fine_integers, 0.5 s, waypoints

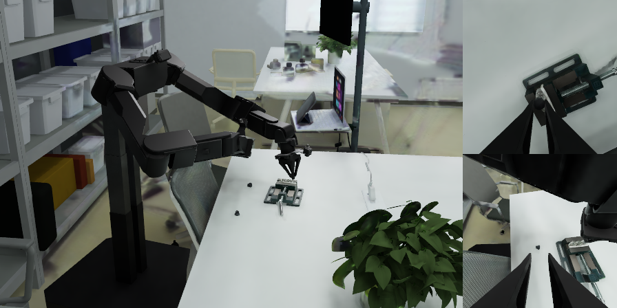R 436 3 179, 3 84 -55, 100 -4 0, 27. L 607 83 81, 26 -9 -96, -35 -94 0, 18. Camera 983 -1670 813, -32 88 -34, 94 34 0
43596,253,17902,-16574,-15969,-8963,2724,60695,8322,8052,30171,-5457,4299,1779

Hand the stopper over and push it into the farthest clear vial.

43583,264,17903,-16567,-15979,-8966,2816,60643,8076,7859,30103,-5499,4356,0
